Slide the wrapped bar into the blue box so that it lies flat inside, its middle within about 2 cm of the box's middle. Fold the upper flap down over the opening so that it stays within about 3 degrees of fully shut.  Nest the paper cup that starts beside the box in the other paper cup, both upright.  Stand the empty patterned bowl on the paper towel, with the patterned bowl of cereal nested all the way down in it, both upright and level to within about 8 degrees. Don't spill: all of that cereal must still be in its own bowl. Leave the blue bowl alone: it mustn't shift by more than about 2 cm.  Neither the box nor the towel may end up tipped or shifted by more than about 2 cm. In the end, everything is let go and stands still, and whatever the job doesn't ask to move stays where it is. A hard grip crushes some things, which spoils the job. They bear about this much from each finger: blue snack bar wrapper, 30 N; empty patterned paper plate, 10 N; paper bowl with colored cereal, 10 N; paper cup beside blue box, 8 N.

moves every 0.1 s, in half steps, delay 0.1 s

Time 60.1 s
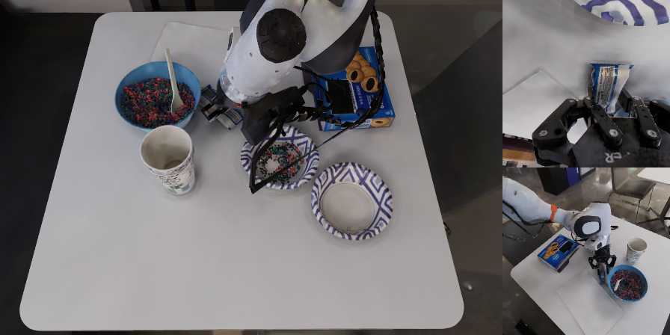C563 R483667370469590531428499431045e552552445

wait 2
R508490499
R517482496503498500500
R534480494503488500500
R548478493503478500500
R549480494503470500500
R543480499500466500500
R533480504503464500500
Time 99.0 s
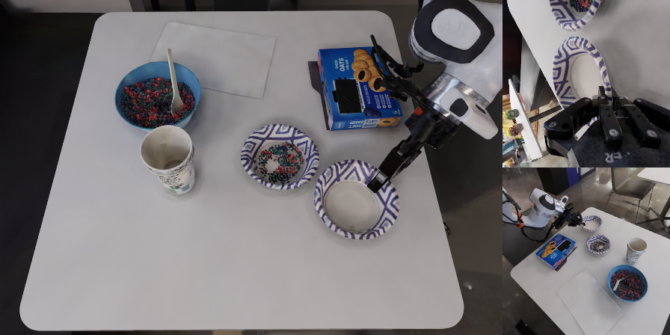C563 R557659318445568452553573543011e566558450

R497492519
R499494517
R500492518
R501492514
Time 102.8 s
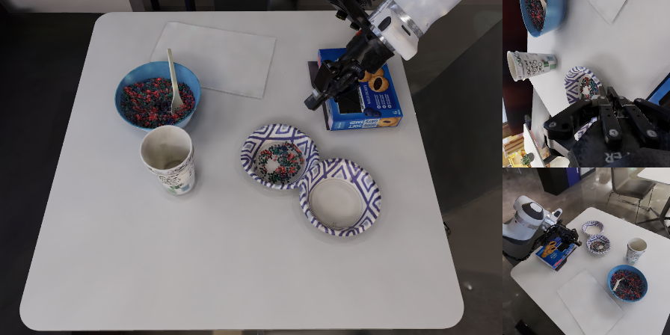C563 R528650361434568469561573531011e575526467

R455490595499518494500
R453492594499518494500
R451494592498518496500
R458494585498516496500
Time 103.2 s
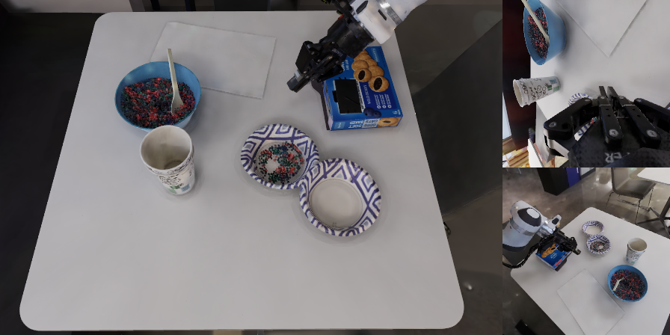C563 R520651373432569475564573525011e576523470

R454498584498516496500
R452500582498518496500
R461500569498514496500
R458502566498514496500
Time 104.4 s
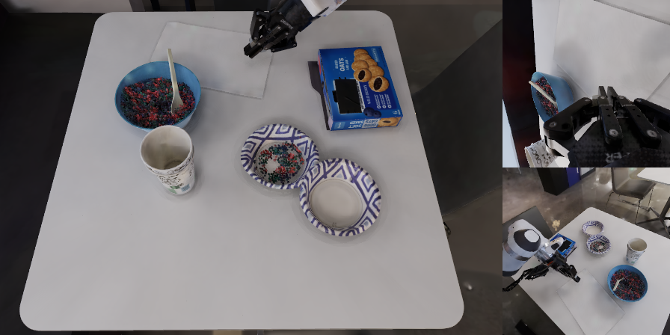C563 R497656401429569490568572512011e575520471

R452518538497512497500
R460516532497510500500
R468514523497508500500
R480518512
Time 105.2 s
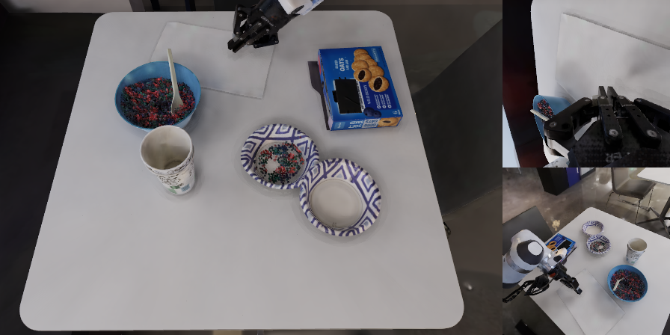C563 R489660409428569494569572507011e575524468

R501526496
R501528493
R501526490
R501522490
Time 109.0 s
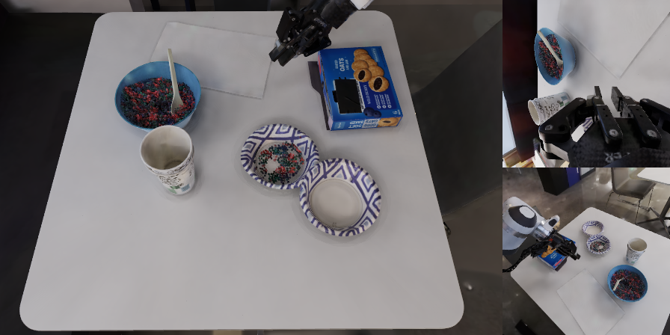C563 R514642382433571478568570522024e570511474

R554498454506490492500
R555498452506490492500
R558500449506488492500
R567502441508486494500
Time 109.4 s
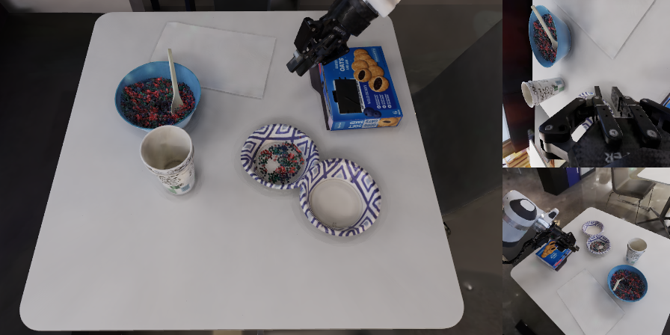C563 R522641374436573474568569526024e569512473

R553504453508490494500
R555506450507490495500
R556510445507488495500
R565510437507486495500
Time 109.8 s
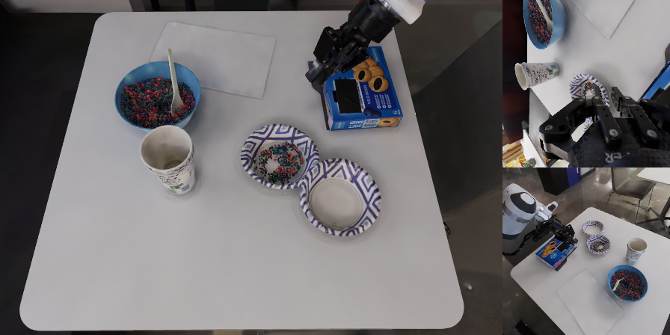C563 R531640366439574471568567530024e568513471

R551512451507490495500
R554514448507488495500
R557514444507488495500
R567514436507486495500
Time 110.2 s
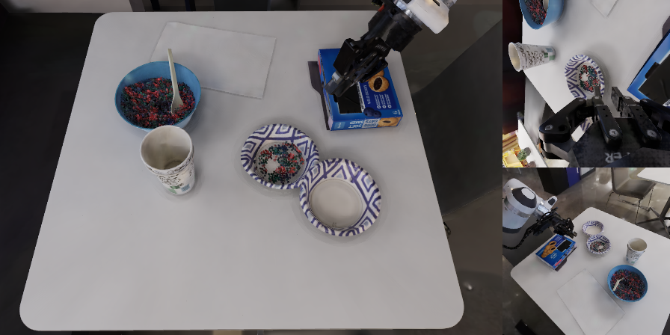C563 R539639359442575468566566534024e569516469

R552514450508488496500
R553518446508488496500
R556524440508488496500
R555526437507488495500
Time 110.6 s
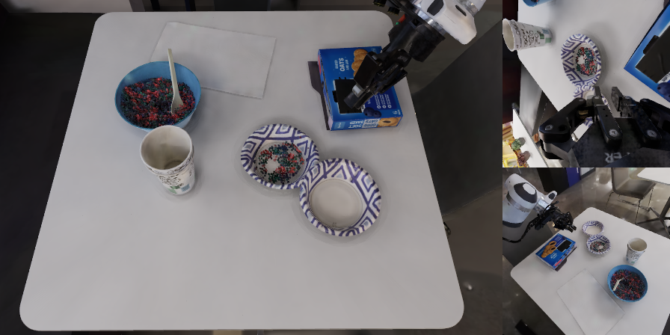C563 R547638351444576465565566539024e569519466

R555538428507486495500
R550546427507486495500
R537546443508490496500
R529550446508492496500
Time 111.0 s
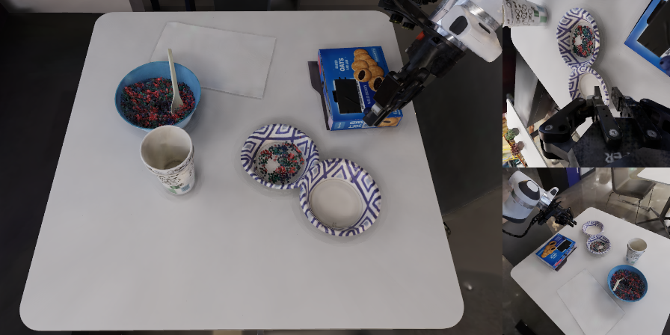C563 R555640341447576462563565543024e568525462

R525550451508492496500
R524550455507492495500
R522548461507494495500
R517542473507494495500
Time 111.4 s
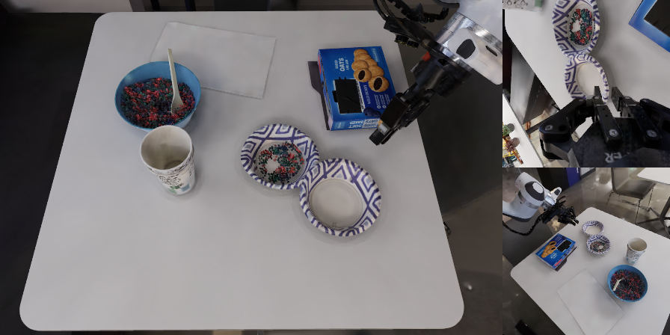C563 R557644335449577461562564545024e568532458

R516538477507496495500
R515534482507496495500
R514534483507496495500
R516534484508496496500
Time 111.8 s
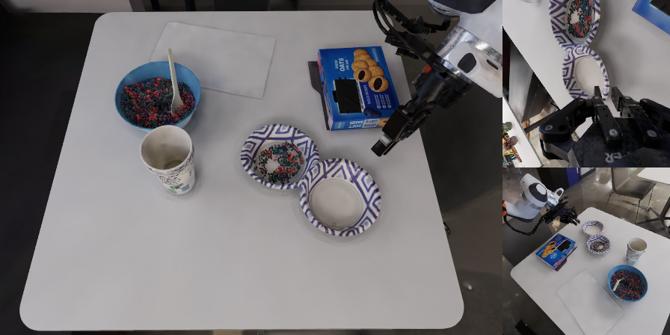C563 R558647331449577461562564545024e567536455

R514534486508496496500
R514534486508496496500
R513532490507496495500
R511530496507496495500
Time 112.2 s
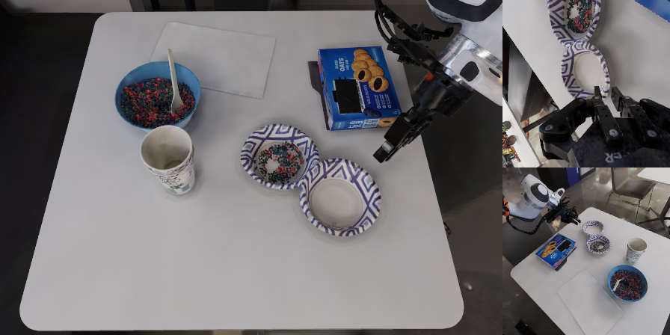C563 R559648329449577461562564546024e566539454

R510526501507496495500
R509524502507496495500
R510522503507496495500
R510522503507496495500
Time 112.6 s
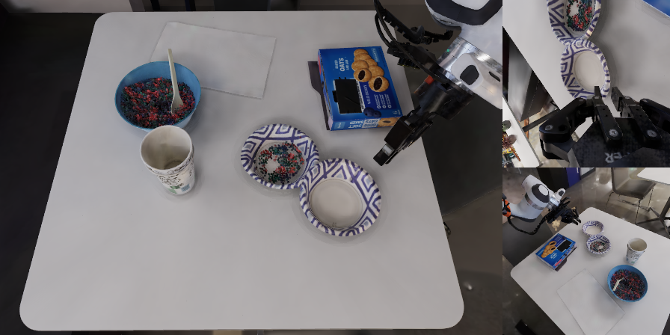C563 R559649328450577461561564546024e566541453

R509520502505496497500
R506514499
R503508500
R501504498
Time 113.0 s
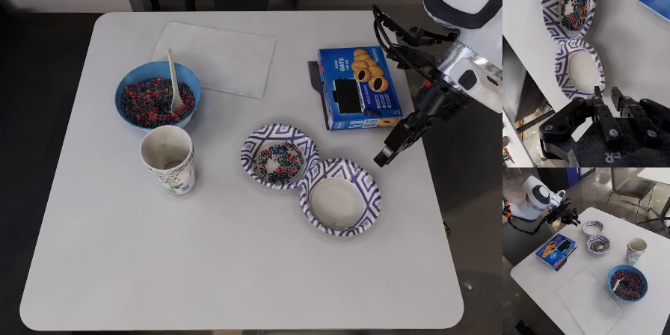C563 R560651329451579462562562549024e566542453

hold
hold
hold
hold
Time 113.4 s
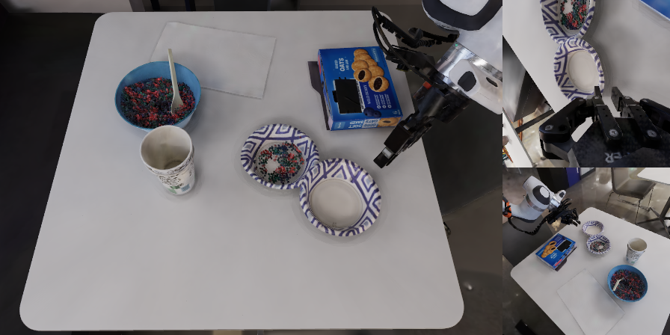C563 R560652328451579462562562549024e566542453

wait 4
R499502502497502503500
R490514497495502506500
R484526492492502509500
R476536482488502514500
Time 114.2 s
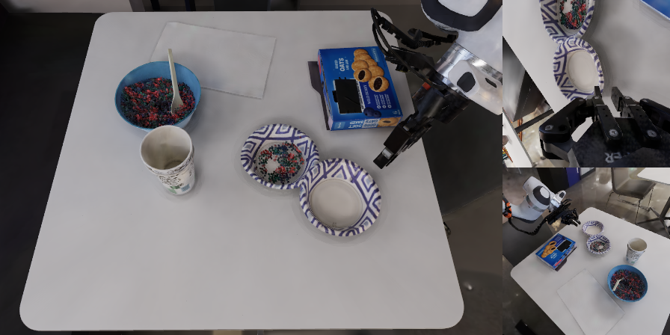C563 R560653328451579462561562549024e566543453

R473540473484500516500
R481528473486500514500
R485522472486500514500
R486512470486500514500
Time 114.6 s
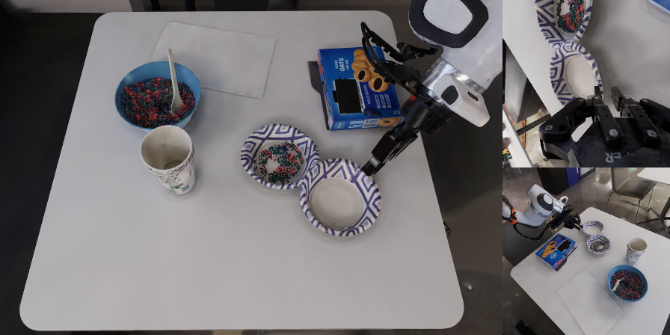C563 R556660327448576461560565547024e567549452

R486506470486498514500
R489502475487498513500
R491500477490498512500
R491500479490500512500
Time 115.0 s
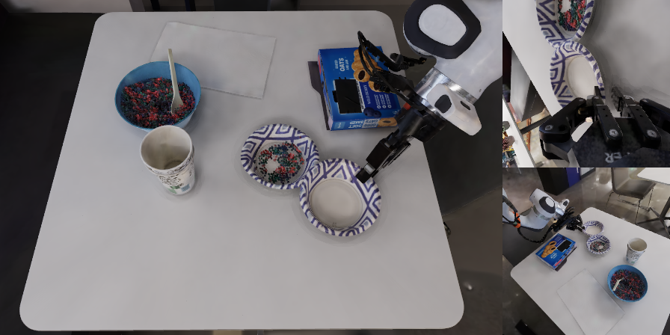C563 R554663325446573458557568545024e567554451

R491498479488500511500
R490498481489500509500
R490498484492500509500
R493496484494500508500
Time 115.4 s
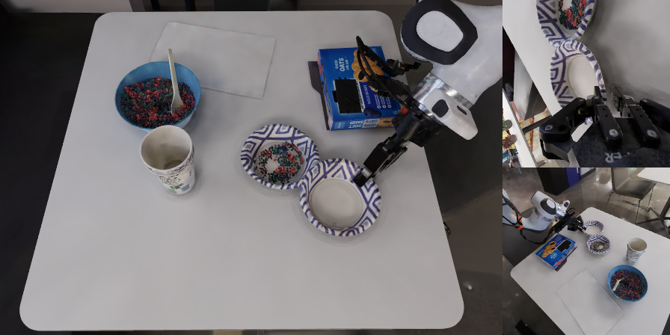C563 R553664324445572457556570544024e567557451

R494494485492500506500
R493494486492500506493
R493492486492500506493
R495492488495500506494
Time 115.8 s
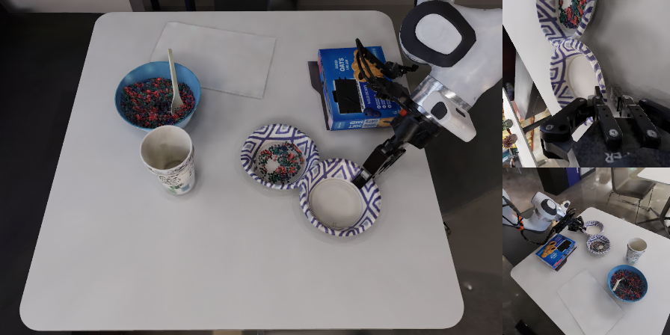C563 R553665323444571457556570544019e567558451

R495492488495500506500
R495492488495500506493
R495494491495502506493
R495498496496502505494
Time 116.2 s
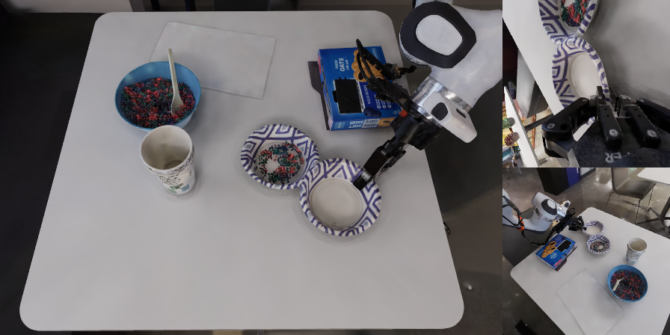C563 R552664322444570455554572544013e567559450

hold
hold
hold
hold
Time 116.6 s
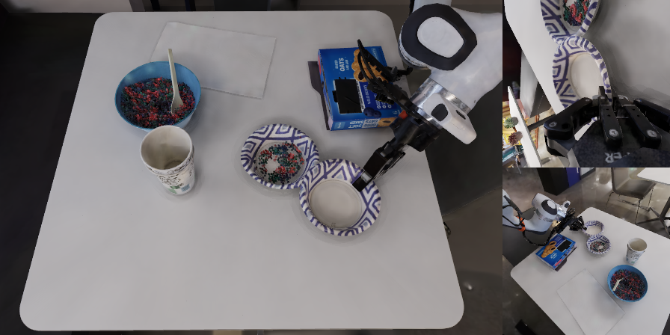C563 R552664321443568455554573542010e566560450

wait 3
R500496503
R502494501
R502490501
R503484503
R503476503
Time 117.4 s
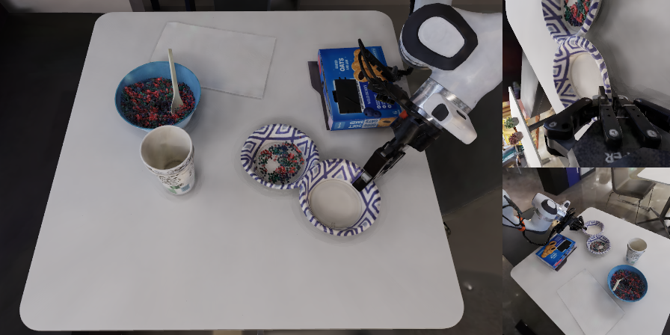C563 R552664321442568455553573542010e566560450

R503468505
R505456507
R505448509
R504442514
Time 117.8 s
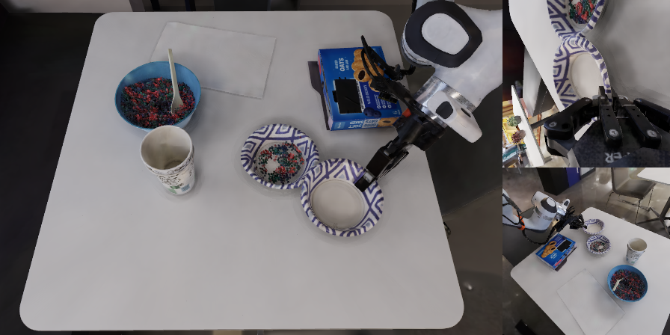C563 R552661320442567454553574541010e567559451

R503440518
R500440521507500498500
R501442524507500498500
R499448526508498499500
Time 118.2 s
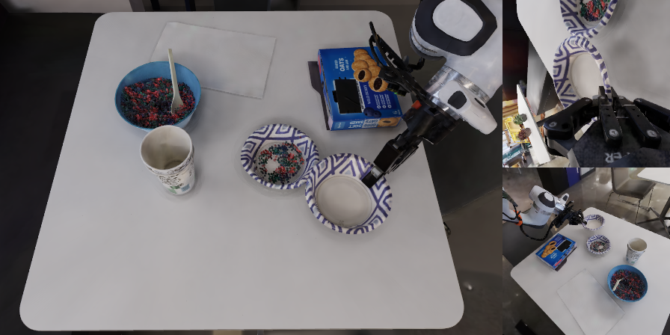C563 R553653319442567453554575539010e567554451

R498456527508498499500
R498470527508498499500
R498482527508498499500
R498490524507498501500
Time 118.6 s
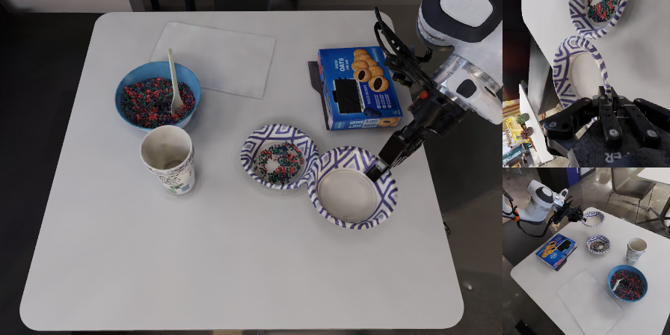C563 R554648319442567453554574539010e568550452

R498494524507498501500
R498494522507498501500
R499492520507498501500
R499492517506498499500
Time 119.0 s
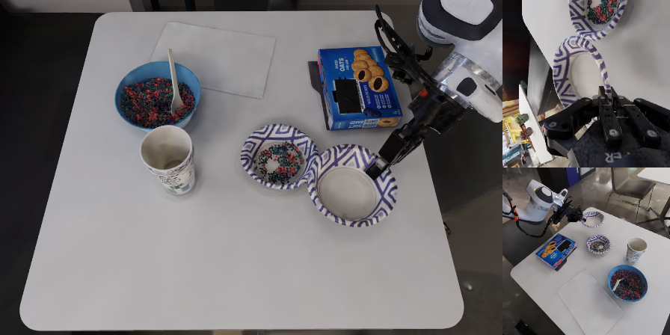C563 R554647320442567454554574540010e568549453

R498494514
R497498510
R499502504
R500504500
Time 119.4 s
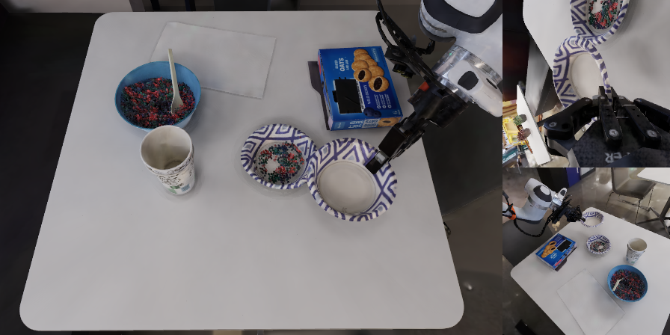C563 R553646322442568455554573542010e569546453

R503506497
R504506495
R505504494
R505504494
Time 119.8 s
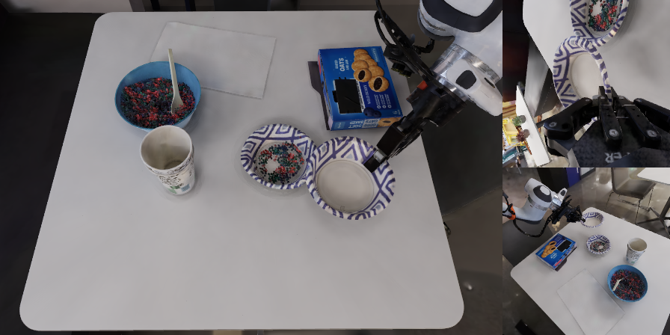C563 R553646323442568455554573542010e569545454

R504504495
R501504496
R501504496
R498502496
